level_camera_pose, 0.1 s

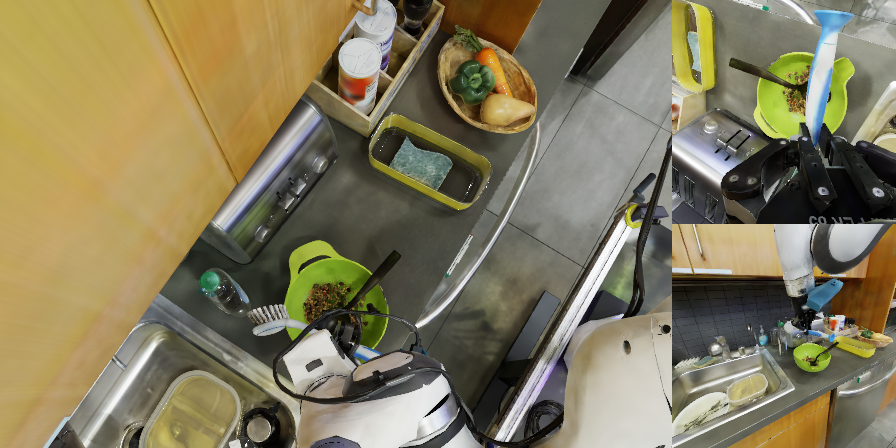R 4 966 51, 0 91 41, -29 39 -87, 16. Camera 1194, 0 97 24, 100 0 0
R501742263500591541471539413016

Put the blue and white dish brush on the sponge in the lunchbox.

R516736281498593537470535411000
